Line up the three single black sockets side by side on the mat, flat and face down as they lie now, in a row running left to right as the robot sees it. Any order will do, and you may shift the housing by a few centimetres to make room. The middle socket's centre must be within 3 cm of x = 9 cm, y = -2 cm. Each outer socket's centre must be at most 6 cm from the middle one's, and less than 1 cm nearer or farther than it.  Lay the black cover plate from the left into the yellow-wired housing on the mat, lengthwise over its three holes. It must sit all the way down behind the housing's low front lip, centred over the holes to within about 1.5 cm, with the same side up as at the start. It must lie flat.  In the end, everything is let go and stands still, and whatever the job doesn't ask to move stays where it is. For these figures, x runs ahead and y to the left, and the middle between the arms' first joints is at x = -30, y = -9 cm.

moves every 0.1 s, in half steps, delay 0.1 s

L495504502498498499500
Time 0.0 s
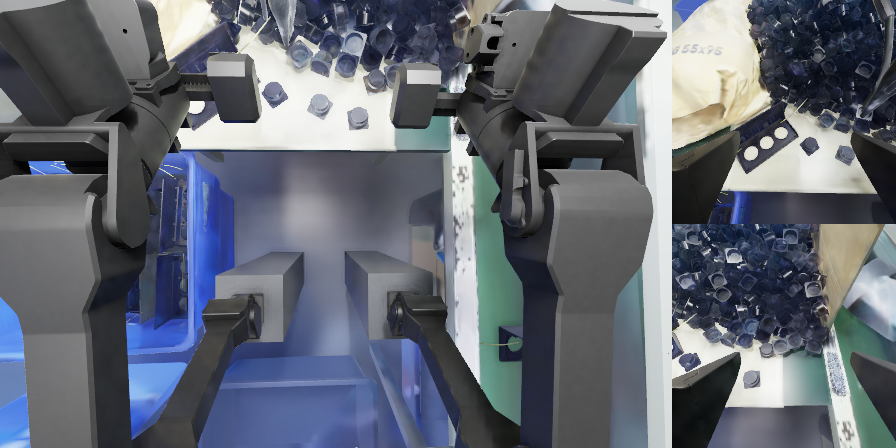C587 R543592301500567575600500500087 L461588299498563578600501502087

L480514514491490495500
L459526525485480488500
L438538535480472480500
L417552540474464473500
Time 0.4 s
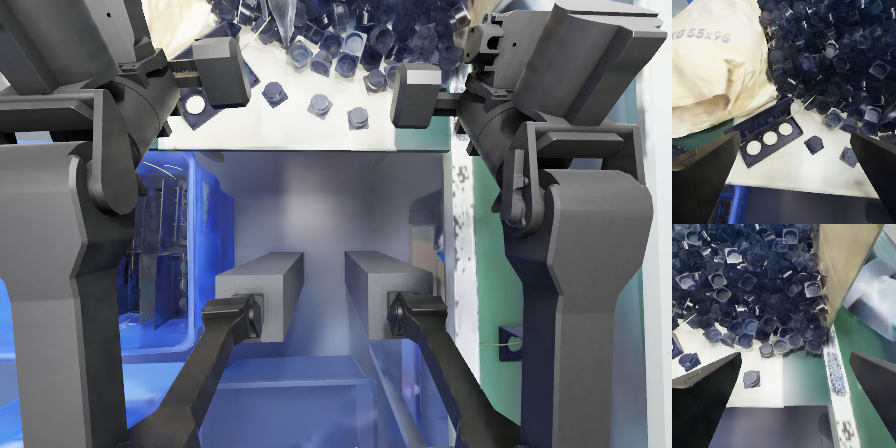C587 R543592301500567575600500500086 L455592302494568573599496512086

L400566540471456470500
L385578534468448467500
L373588526468444465500
L365594512470440461500
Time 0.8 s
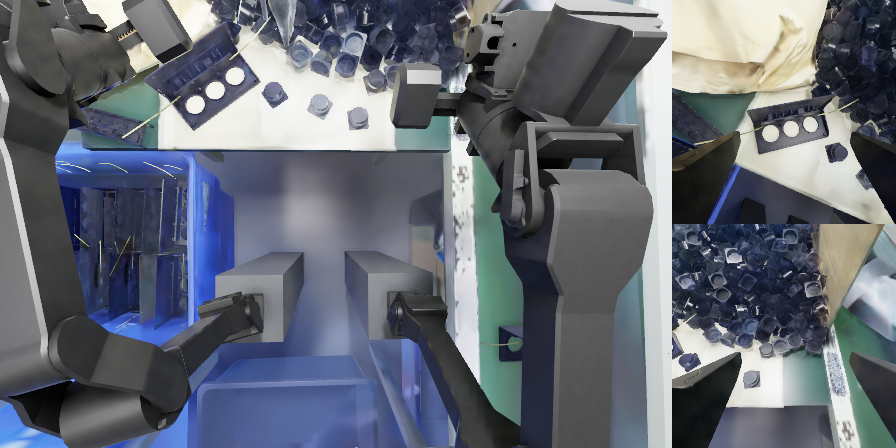C587 R543592301500567575600500500086 L431608310490585551584480550086

L367600498470440461500
L373602485472440462500
L384600474475444465500
L399590467479450469500
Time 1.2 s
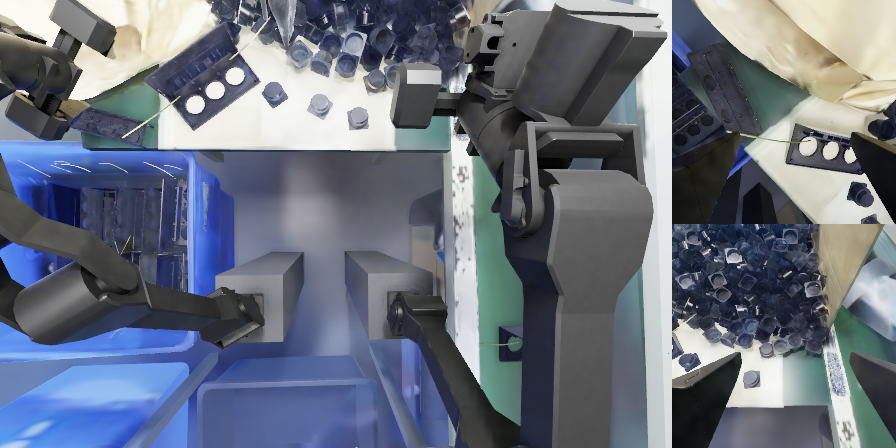C587 R543592301500567575600500500086 L409627308496595532555476580086

L421576466484458475500
L443558470488468481500
L466534483492480488500
L486512493498492495500
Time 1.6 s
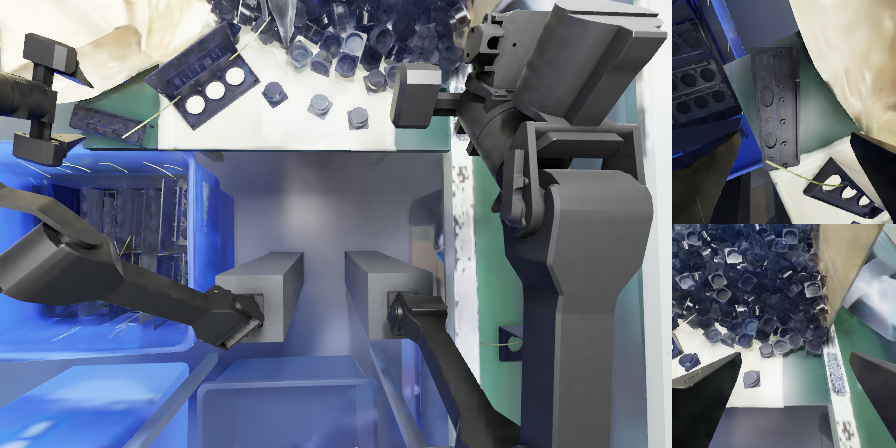C587 R543592301500567575600500500086 L395641301504598521527479594086

hold
hold
hold
hold
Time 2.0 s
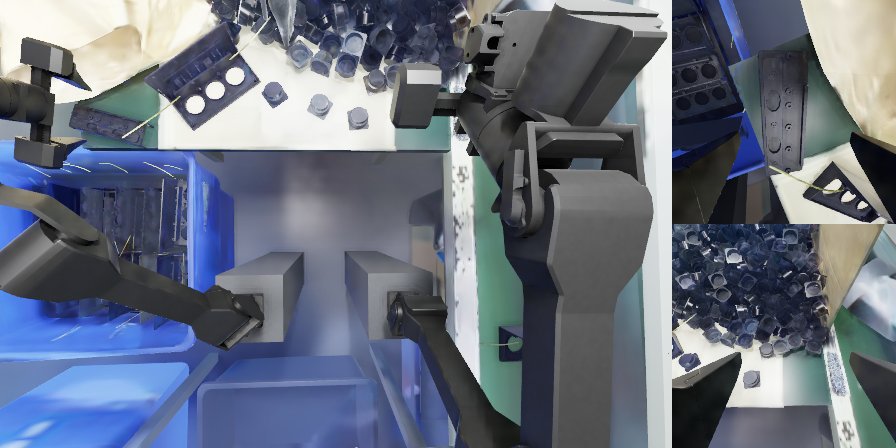C587 R543592301500567575600500500086 L394642301506598521524479595086

L499510502500500500487
L496526499498498499487
L497532501
L500522500
L497518501500500500490
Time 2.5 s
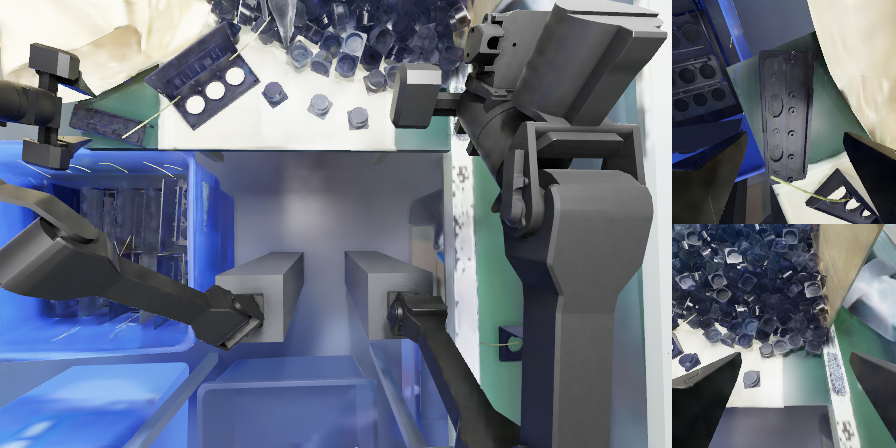C587 R543592301500567575600500500086 L394646301506598520524479595074

L499524502500500500491
L499530502
L500522500
L499522502
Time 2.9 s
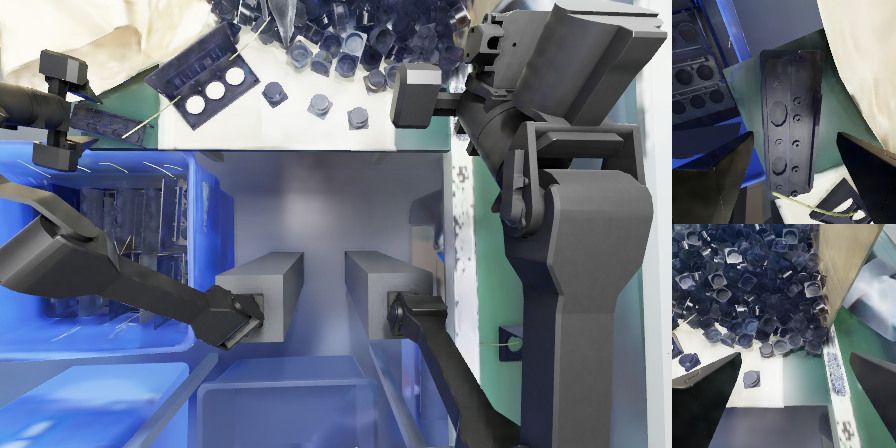C587 R543592301500567575600500500086 L394650301506598520524479595065

L501526503
L499522502
L500514500
L498508499
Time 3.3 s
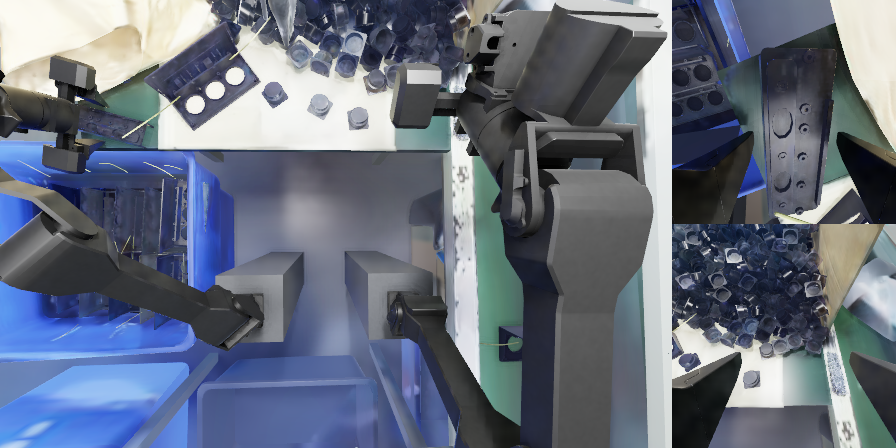C587 R543592301500567575600500500086 L393654301506598520524479595065

L500506500500500500478
L500502500500500500478
L500502500500500500491
L500502500500500500495
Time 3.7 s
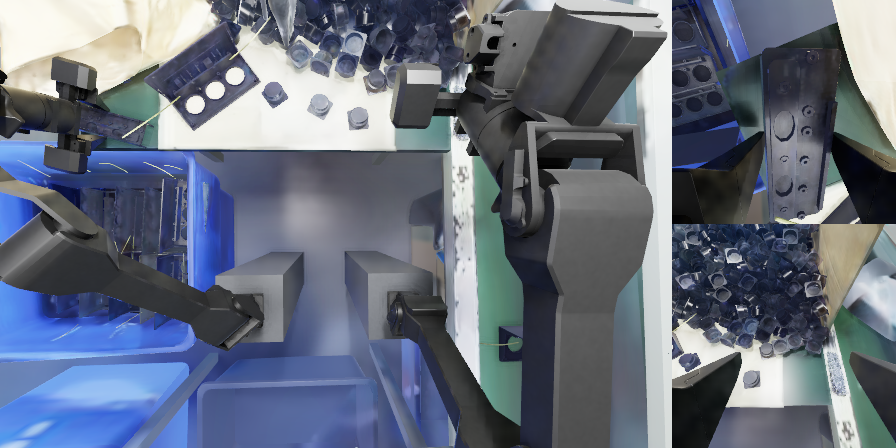C587 R543592301500567575600500500086 L393655301506598521524479595048

L500500500500500500495
L500500500500500500495
L500498500500500500505
L500494500
L491494507500488500500
L481498512500476500500
L479496511502478501500
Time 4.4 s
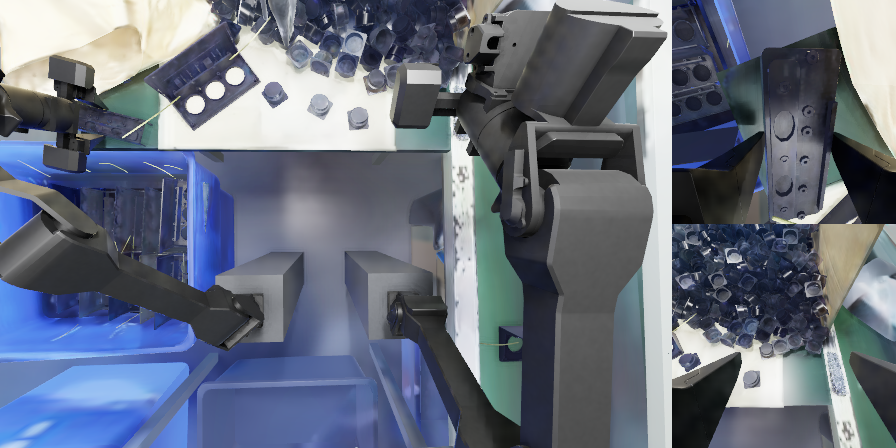C587 R543592301500567575600500500086 L392654302505598521520479596048

L487488506502488501500
L490476503502494501500
L494468504502494501500
L494466504502494501500
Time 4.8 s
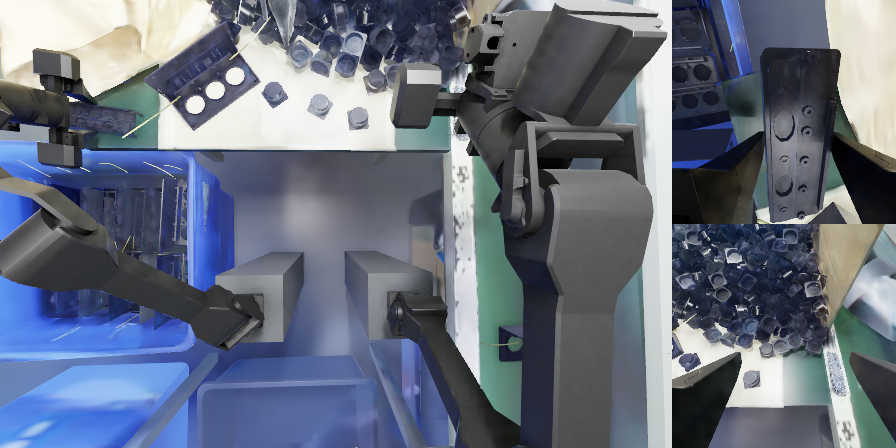C587 R543592301500567575600500500086 L390652304502598522511478597048

L497476503
L497478501501498503500
L499474497503500503500
L499468497
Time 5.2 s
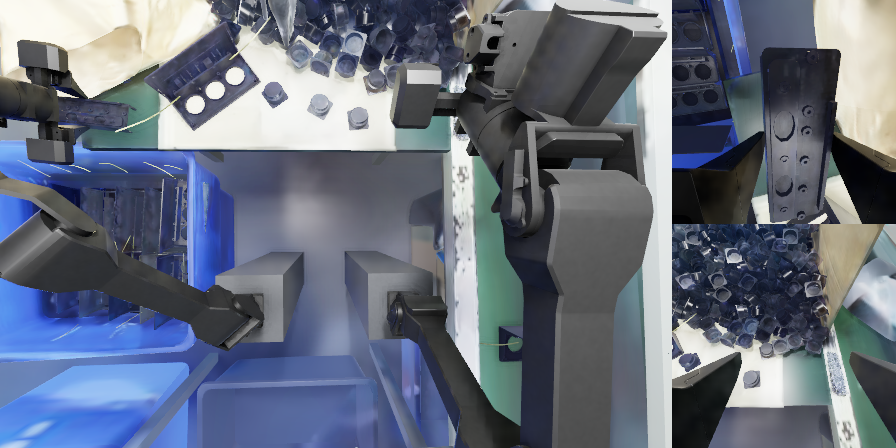C587 R543592301500567575600500500086 L389647304501597523509477597048

L500468500
L500470500502500501500
L500468500503500503500
L500474500
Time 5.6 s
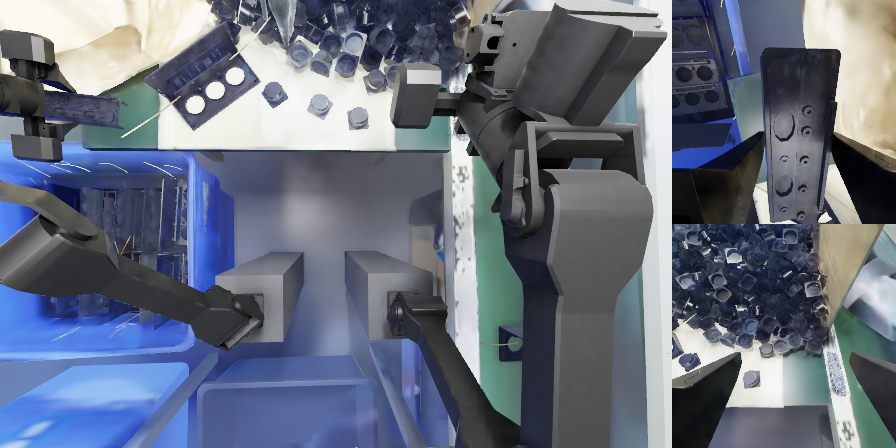C587 R543592301500567575600500500086 L389641304500597524509476597048

L502474501
L501472498502500501500
L501468498504500501500
L500468500
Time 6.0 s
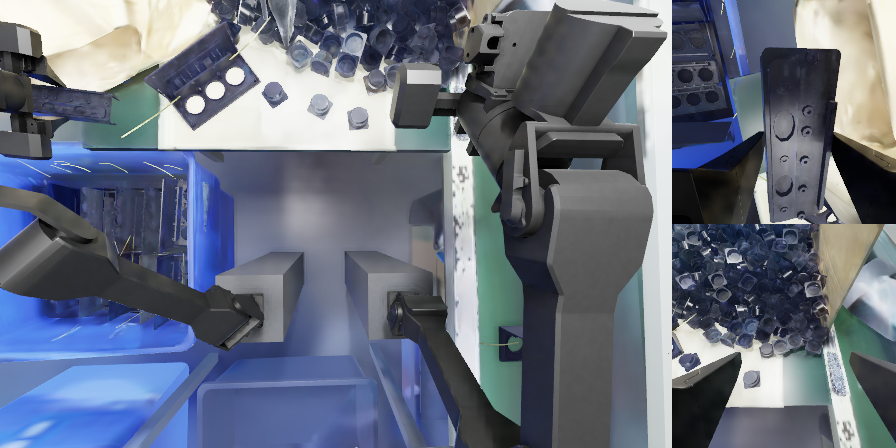C587 R543592301500567575600500500086 L389635304499597525509475596048

L500468500503500503500
L500476500
L502492501
hold
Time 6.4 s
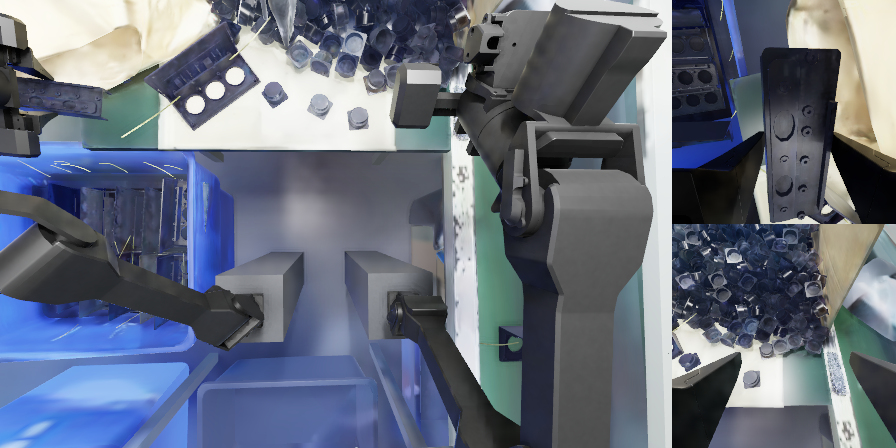C587 R543592301500567575600500500086 L389630304497596527510473596048

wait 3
L504500501
L511502504500496500500
L523500508498490499500
L535500515498486499500
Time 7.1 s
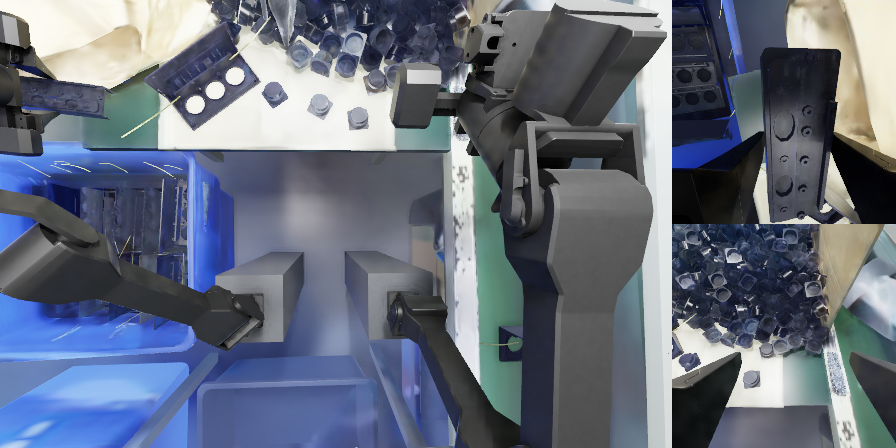C587 R543592301500567575600500500086 L391630305497596527508474596048

L545498517501482498500
L555500518501478498500
L561500518500476500500
L568502517500474500500
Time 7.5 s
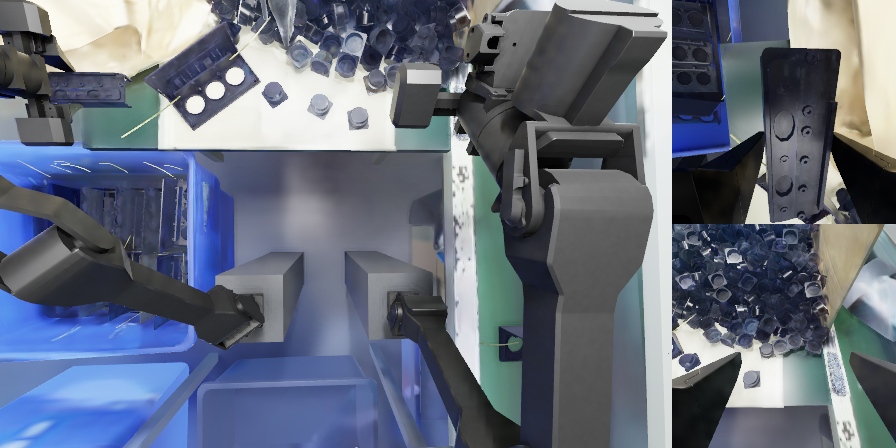C587 R543592301500567575600500500086 L400630308494597525495475597048

L574502514503472499500
L575502511504470500500
L576502509506468500500
L576504502506468500500
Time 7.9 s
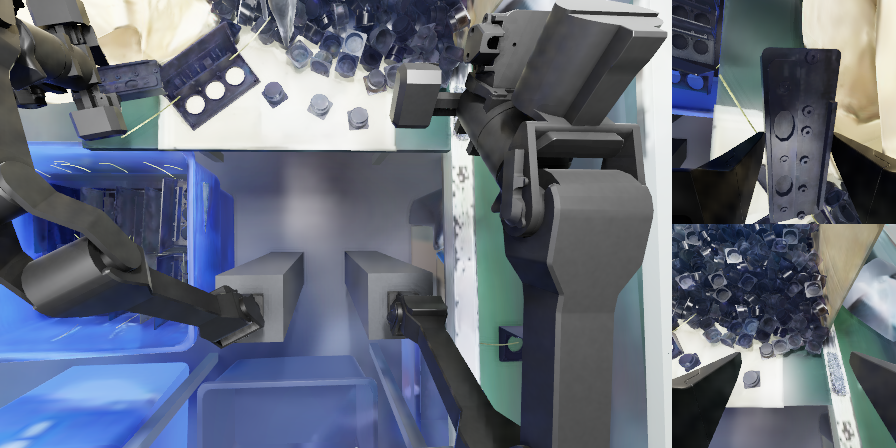C587 R543592301500567575600500500086 L415631311489596524477474594048

L575504500507470498500
L572504497509472499500
L567506493509472499500
L561506491509474499500
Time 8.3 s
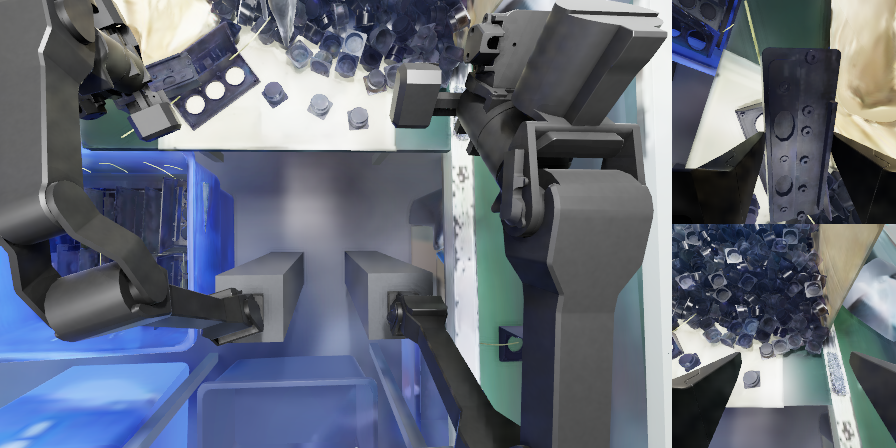C587 R543592301500567575600500500086 L430631311483595526458469586048

L555504490509478499500
L547504489509482499500
L535502492509484499500
L524504492507488498500
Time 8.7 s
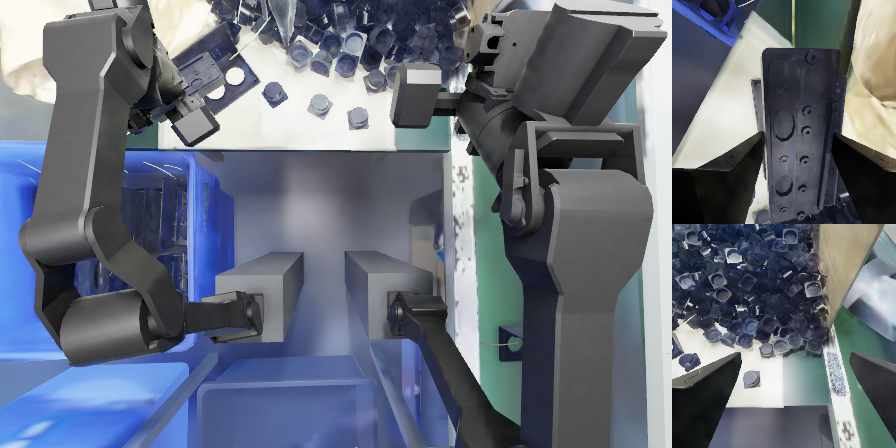C587 R543592301500567575600500500086 L441632309479593529446465577048

L515502495504492500500
L505500498
hold
hold
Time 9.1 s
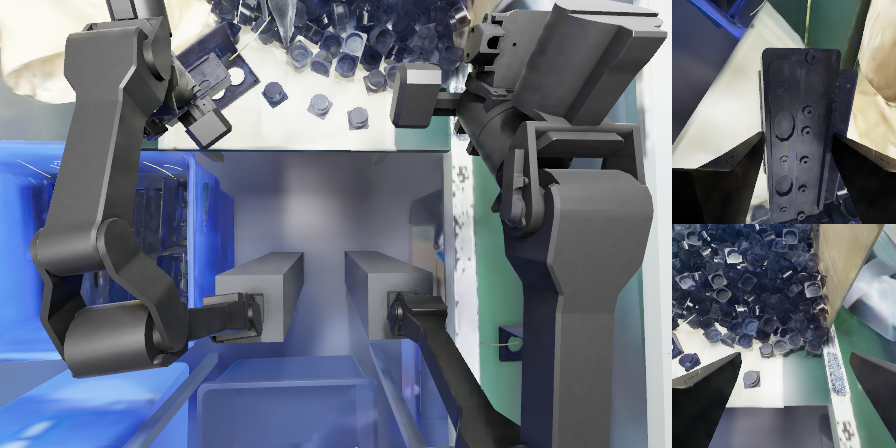C587 R543592301500567575600500500086 L443632308478593530443463573048

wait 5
L506528524
L517584564
L520600572
L511558540
